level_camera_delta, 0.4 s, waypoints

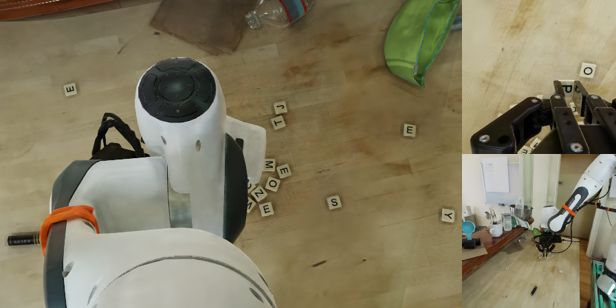R -51 834 198, -1 100 -1, -59 0 81, 17. Camera 893, 0 96 28, 100 0 0

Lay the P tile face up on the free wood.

R383498476501527499483
